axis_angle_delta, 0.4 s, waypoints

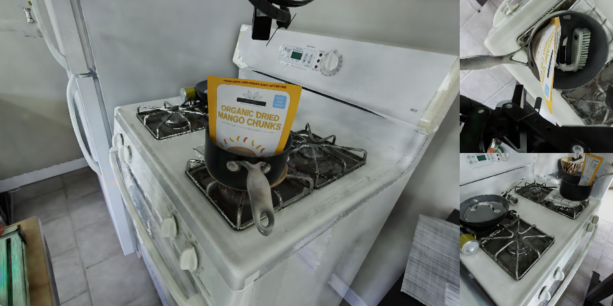R 487 -104 310, 0 0 -100, 68 73 0, 84. Camera 227 -365 348, 54 65 -53, 79 -62 4

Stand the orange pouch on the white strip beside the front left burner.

position: -0.2 0.0 -6.5; rotation: -0.07 -0.01 -1.00 4.2; gripper: 4.5
